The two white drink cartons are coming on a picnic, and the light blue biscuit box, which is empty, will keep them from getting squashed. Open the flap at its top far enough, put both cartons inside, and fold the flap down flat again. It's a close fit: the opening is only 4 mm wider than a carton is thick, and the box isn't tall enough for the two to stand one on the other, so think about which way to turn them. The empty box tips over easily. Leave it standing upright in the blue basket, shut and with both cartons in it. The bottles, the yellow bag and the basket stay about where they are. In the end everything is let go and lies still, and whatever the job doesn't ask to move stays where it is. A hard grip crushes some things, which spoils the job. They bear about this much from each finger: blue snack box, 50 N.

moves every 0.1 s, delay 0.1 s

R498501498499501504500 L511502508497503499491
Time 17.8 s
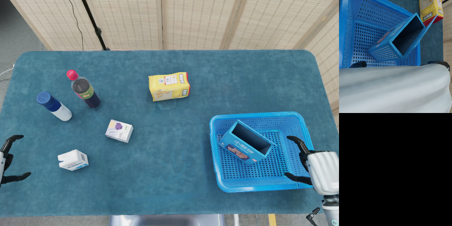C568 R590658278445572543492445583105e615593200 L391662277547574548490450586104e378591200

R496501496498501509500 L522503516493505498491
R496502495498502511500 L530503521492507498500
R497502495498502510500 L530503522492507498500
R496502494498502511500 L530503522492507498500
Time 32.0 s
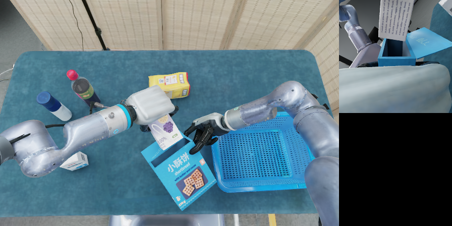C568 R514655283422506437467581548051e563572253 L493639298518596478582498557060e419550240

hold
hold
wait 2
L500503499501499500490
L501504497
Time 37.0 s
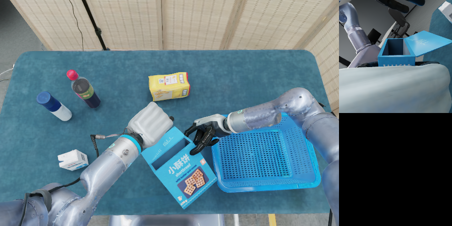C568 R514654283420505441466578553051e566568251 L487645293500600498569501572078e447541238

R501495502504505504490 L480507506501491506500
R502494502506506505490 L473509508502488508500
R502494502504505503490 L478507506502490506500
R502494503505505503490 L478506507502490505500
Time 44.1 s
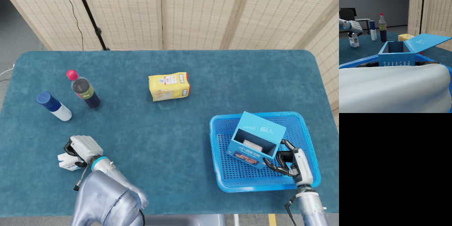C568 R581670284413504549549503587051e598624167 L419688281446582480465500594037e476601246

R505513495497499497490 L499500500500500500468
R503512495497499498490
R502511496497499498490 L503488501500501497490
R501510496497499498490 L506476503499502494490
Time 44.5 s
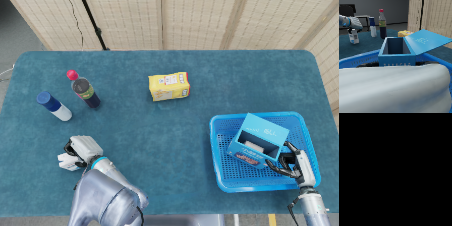C568 R583672283413506549549502587051e599623168 L419688281447582479465501593037e474599247

R499509497 L514469509499503492490
R499509497 L521469511499504491490e489452507
R499508497 L519478508500504493490e489465505
R499508497 L522482509500503492490
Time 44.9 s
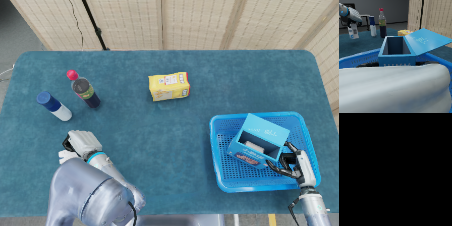C568 R583673283413507549549502587051e599623168 L424677283456587479468507595037e472583250

R499508497 L528484510499504490490
R499506498 L531483513500504489490
R499503499 L532485512499504490490
L534486512500504490490
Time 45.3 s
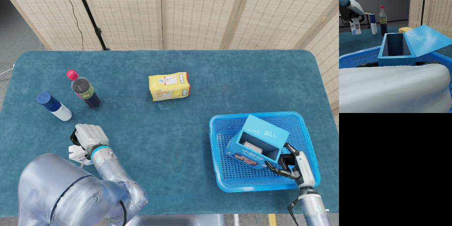C568 R583674282413509548548503587051e599623168 L435671286467592478474513596037e469571249

L536487513500504489490
L521492508500503493490e489487500
L521491509500502493490e487489500
L527489510499503491490
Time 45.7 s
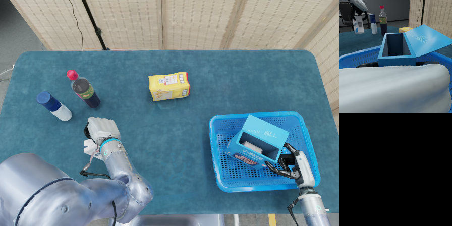C568 R583674282413509548548503588051e599623168 L446668289478595478480518596037e466563248

L535486514500503488490
L521490509501502493490
L521490510501502493490
L528489511500503492490
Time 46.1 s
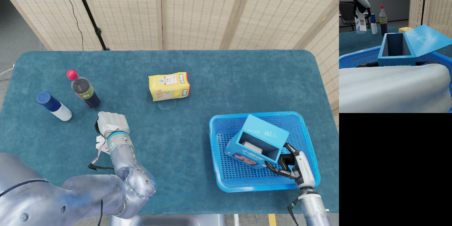C568 R583674282413509548548503588051e599623168 L456664292489597477486521597037e462558247

L535486514500504489490
L521490509500502493490
L521490509500502493490
L527489510500502491490
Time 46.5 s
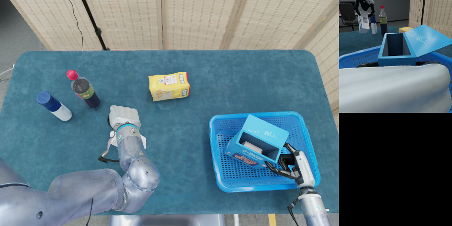C568 R583674282413509548548503588051e599623168 L467661295499597475493524597037e459554246

L535487513500503488490e486497502
L519491509500502493490e488500503
L519492507500501493490
L527490506500502491490
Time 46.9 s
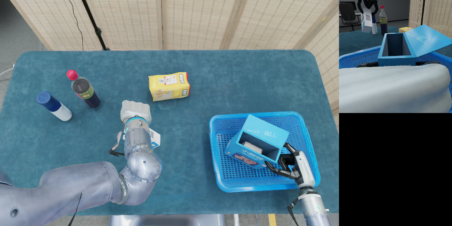C568 R583674282413509548548503588051e599623168 L477658297509596474499527596037e455553246

L536488507500504489490
L535489505499504490490
L535490504499503489490
L535490502500502489490
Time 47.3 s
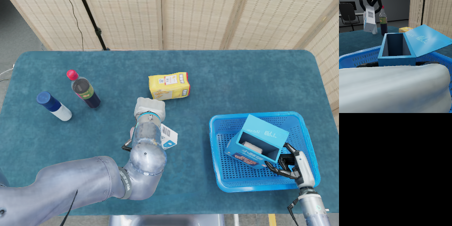C568 R583674282413509548548503588051e599623168 L491655298521593471508528596037e454553246

L520493503500501493490
L521494502500502494490e495505504
L528493501500502491490
L535491500499503489490
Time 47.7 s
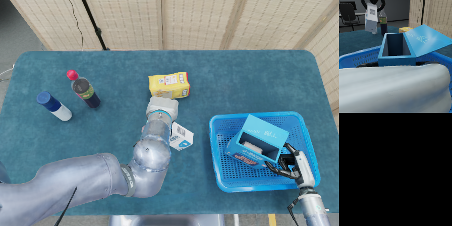C568 R583674282413509548548503588051e599623168 L502653298531590469514528595037e453554247

L520494502500502494490
L521494502500502494490
L528493502500503492490
L537491500499503489490
